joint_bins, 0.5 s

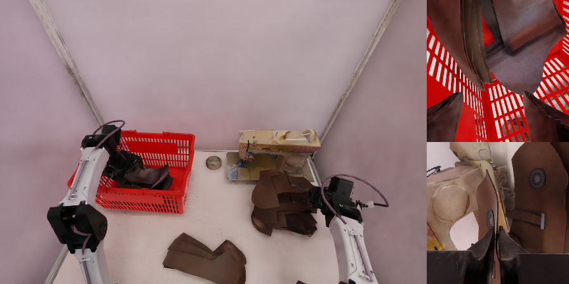R joints -24 70 54 -29 3 88, 336 -426 178, 63 -33 -70, -66 25 -71, 2. L joints 2 120 126 -80 3 -61, 433 293 192, 26 -2 -97, 87 -44 24, 66. Camera -68 -22 878, 71 -2 -71, -3 -100 0

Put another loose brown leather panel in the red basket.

154 167 212 50 85 144 0 58 71 103 162 82 83 119
